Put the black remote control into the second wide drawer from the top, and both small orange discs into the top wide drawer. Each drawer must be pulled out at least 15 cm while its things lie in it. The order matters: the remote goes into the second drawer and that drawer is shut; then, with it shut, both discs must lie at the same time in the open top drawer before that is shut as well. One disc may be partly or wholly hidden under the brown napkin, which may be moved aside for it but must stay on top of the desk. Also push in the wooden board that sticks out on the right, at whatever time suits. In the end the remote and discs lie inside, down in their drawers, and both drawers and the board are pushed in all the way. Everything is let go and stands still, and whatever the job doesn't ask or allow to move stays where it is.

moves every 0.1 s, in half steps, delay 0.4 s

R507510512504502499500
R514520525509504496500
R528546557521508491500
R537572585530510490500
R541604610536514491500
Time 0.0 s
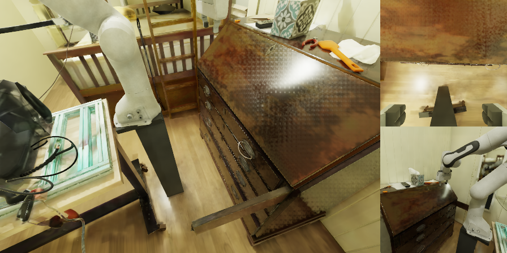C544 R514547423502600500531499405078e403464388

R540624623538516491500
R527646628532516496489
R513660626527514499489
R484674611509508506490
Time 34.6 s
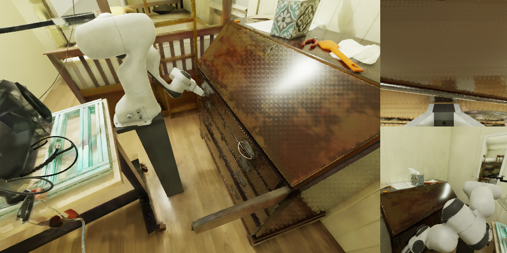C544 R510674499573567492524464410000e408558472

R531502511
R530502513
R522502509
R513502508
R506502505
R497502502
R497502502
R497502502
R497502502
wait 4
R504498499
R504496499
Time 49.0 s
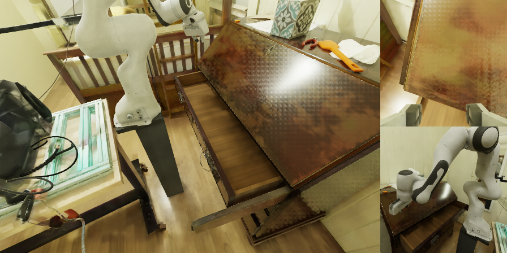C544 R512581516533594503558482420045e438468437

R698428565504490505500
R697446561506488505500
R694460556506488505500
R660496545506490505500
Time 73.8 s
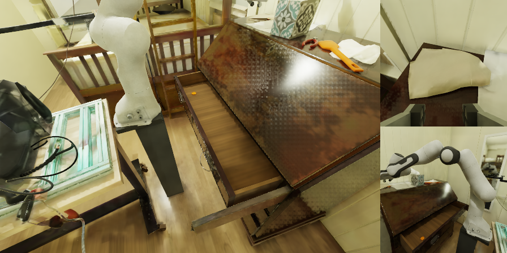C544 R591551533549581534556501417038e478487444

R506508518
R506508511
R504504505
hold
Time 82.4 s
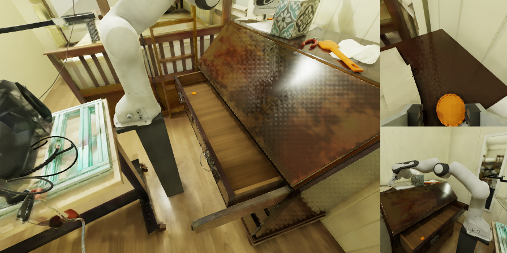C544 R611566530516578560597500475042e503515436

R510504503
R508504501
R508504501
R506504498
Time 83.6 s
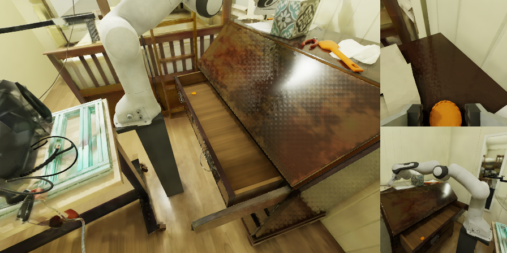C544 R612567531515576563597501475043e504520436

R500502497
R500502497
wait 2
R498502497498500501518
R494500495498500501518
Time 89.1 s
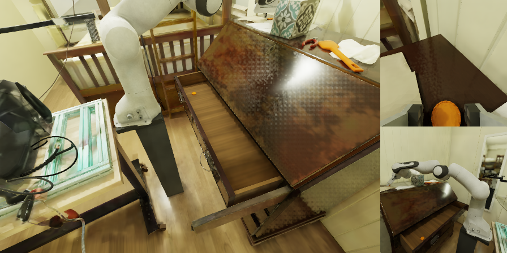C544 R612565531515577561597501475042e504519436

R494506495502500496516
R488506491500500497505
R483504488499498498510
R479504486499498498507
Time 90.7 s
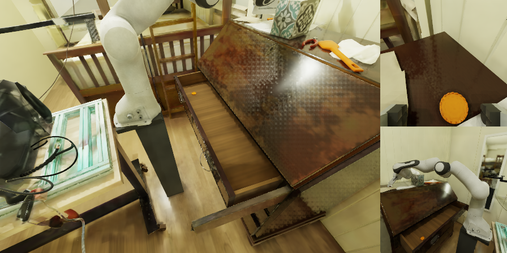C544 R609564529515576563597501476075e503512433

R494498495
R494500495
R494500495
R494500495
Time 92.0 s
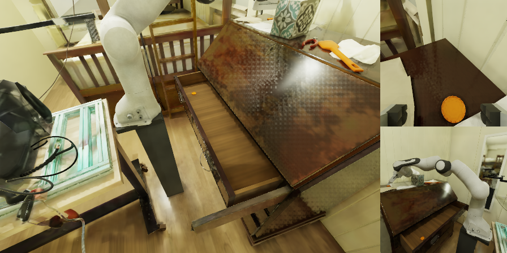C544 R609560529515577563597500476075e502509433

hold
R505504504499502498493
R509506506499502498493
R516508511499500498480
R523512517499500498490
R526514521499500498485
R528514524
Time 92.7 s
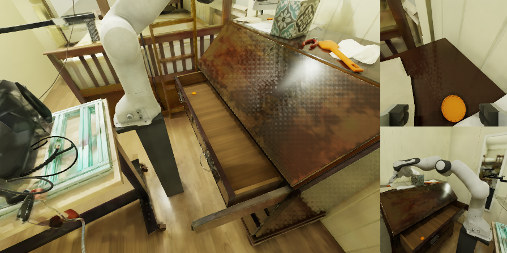C544 R609561528515577562597501475061e502509433

R524518522501502494495
R522518519501502494505
R518522517
R518524514
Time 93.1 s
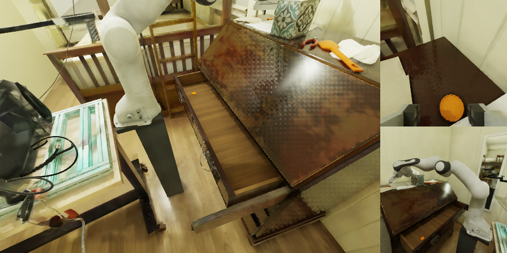C544 R610561529514578562597502476041e503512434

R515526513
R514530512
R514526512
R515520513502500493500
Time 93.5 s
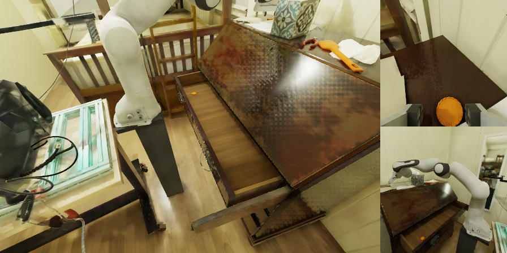C544 R611564529514578562597502475043e503515435

R517514512502500493500
R517508512502500493500
R517508512502500493500
R515508513502500493500
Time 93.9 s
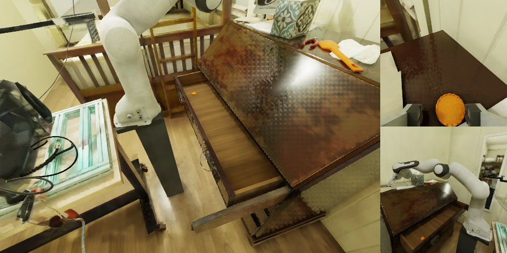C544 R610567529513578561597503475043e503516435

R515508513502500493500
R514506512502500493500
R512506509502500493500
R509504506
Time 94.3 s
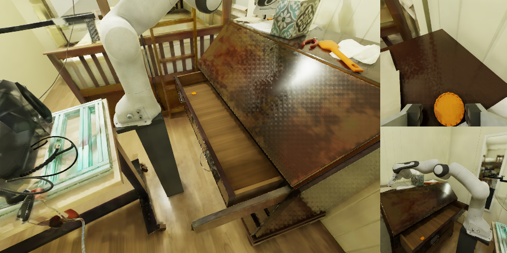C544 R611567529513578561597503475043e504517435

R505504504
R504504502
R503504500
R503504500
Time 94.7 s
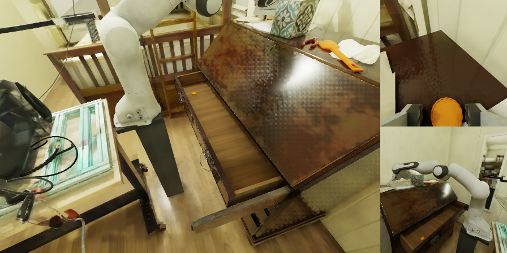C544 R612567531515577562597501475043e504519436

R503504500
R503504500
R503504500
R503504500
R503504500
R503504500
R503504500
R503504500502500499460
R503504500502500499460
R500504500500500500471
R500504500500500500471
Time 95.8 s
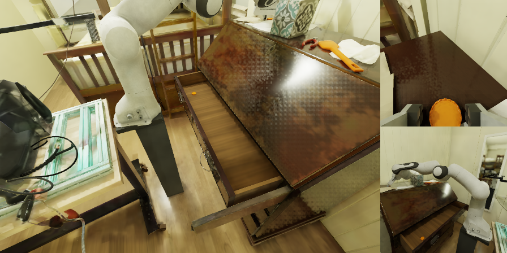C544 R612567531515577562597500475043e504520436

R500504500500500500471
R500504500
R500504500
R500504500
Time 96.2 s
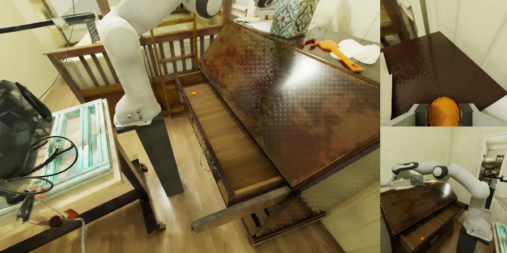C544 R612567531516577562597500475030e504520437

R500504500
R500504500
hold
R500504500
R499504498
R499504498
R499504498
R499504498
R499504498
R499504498
R499498498
R499494498
R499482498
R499470498
R499466498
R499460498
R499462498
R500462497
R499464496
R501466494
R499468496
R499468496
R499470496
R498478494
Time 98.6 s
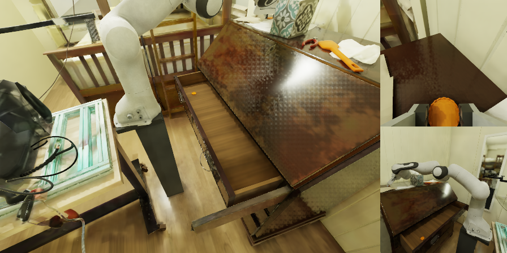C544 R612566532516577562597499475030e504520437

R496486495
R496494495
R498500494
R498504494
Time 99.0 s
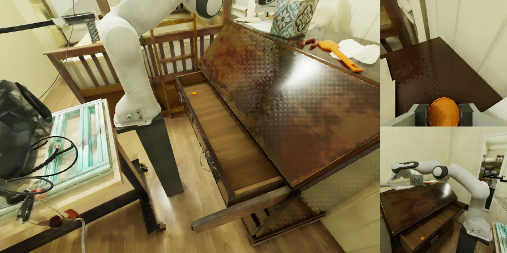C544 R613563532516576562597500475030e504520437

R499506496
R499506496
R498504497
hold
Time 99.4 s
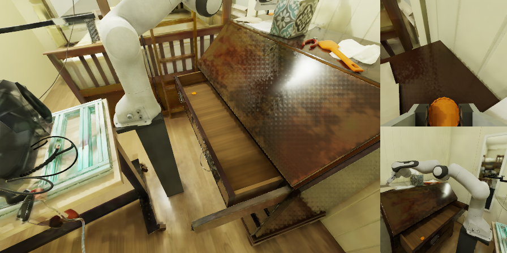C544 R613561531516577562597500475030e503519437

hold
hold
hold
hold
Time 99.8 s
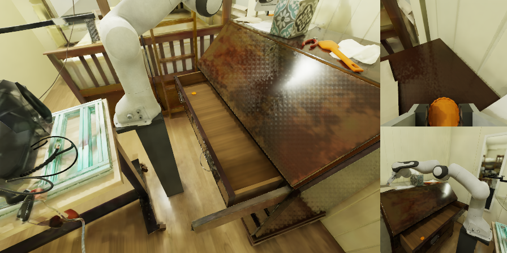C544 R612562531516577562597500475030e503519436

hold
hold
hold
R495486496497504500490
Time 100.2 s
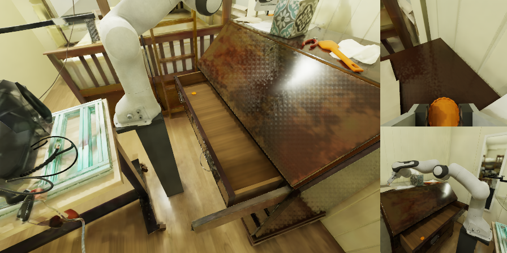C544 R612562531515577562597501475030e503518436

R488474494494506502490
R459442483484516509490
R433416475475524514490
R392408467469532519490
R357410458465536524490
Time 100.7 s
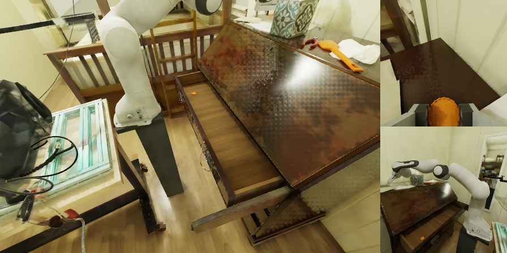C544 R612561530516578561597501474030e502515436

R328444442465540527490
R316476429468540527490
R309518417472540526490
R308550410475540524490
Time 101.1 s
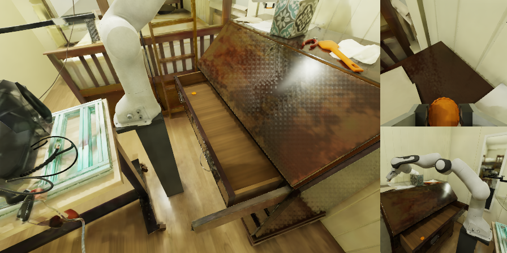C544 R603549529518584551592504462030e495500434

R314574410480538520490
R321584413485536514490
R330590418490532510490
R337590421493532508490
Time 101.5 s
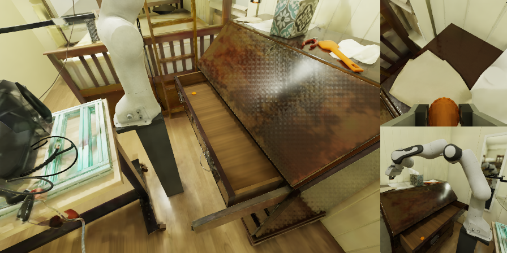C544 R576548519513593533581509442030e478478429

R345594425494530505490
R354594427495528504490
R361596430497526502490
R368598432498526501490
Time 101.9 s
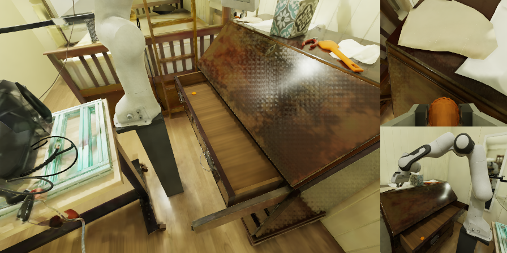C544 R554561508511596526570511430030e467468424

R375602434499526498490
R379604436499526498490
R383606438498524497490
R387608440498524497490
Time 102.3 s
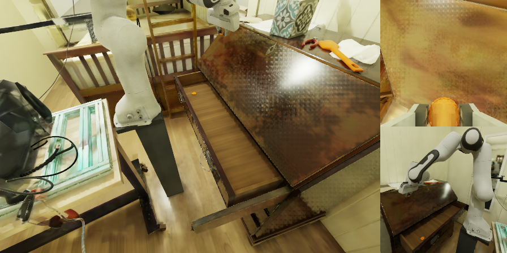C544 R533578496510597521559511420030e459464420

R394610443498524497490
R398618445498524497490
R407628447495526494490
R413638448492526493490
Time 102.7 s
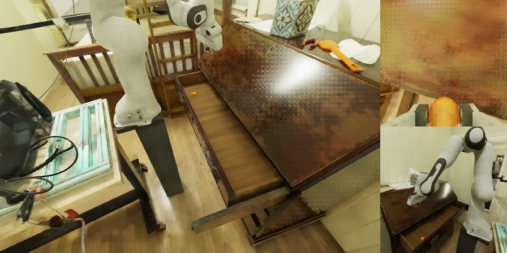C544 R512597482513598516547508412030e456464422

R438646462490524490490
R463654475487524490490
R503664498490518490490
R531674517494512492490
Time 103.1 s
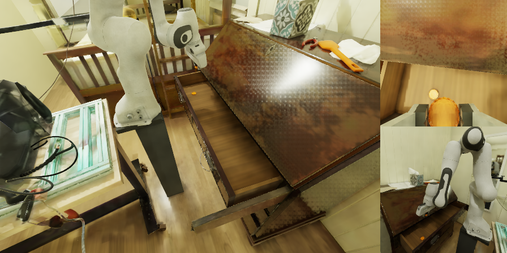C544 R496612471515598512537506407030e457468430

R544670532498506494490
R549664538501504494490
R541640537
R535618536
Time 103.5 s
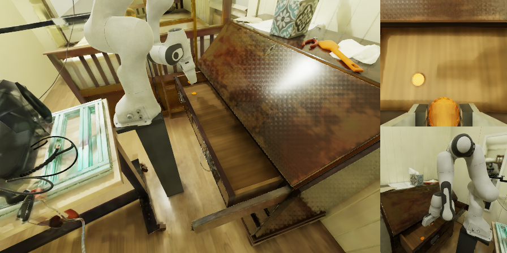C544 R490632465518598505528500404030e462483449

R525588536
R521566534
R515548533
R514536532
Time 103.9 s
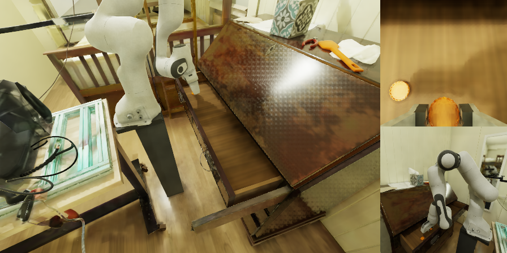C544 R494647465519598503527498404030e468497459

R513530530
R512526529
R511526527
R511526527
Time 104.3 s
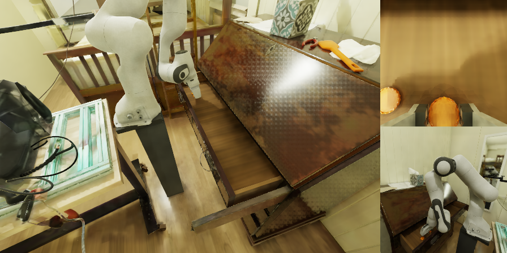C544 R495652466520598503527498404030e471504462

R511524524
R509520518
R506512511
R504504505
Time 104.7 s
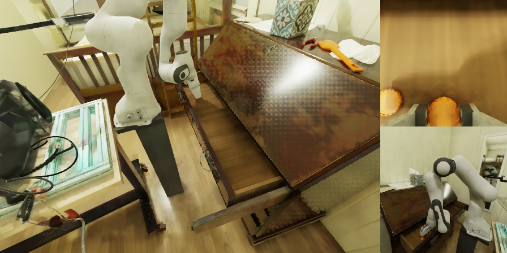C544 R495653467520598504527499404030e471505462

hold
hold
hold
R499496498
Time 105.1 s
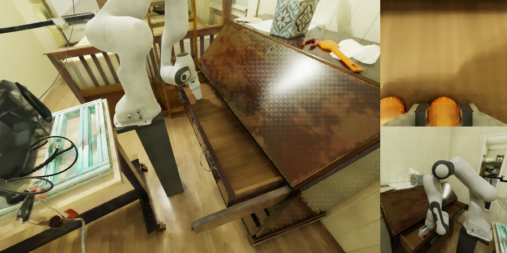C544 R496656469520598505527500404030e472508463

R499496498
R499496498
R499496498
R499496498
R499496498
R499496498
R499496498498500501515
R499496498498500501515
R499496498498500501515
R499496498
R499496498
R499496498
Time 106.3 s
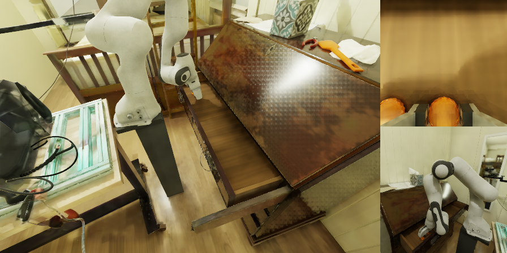C544 R497656470520598506527500404044e472508463

hold
hold
R498486497
R496474498
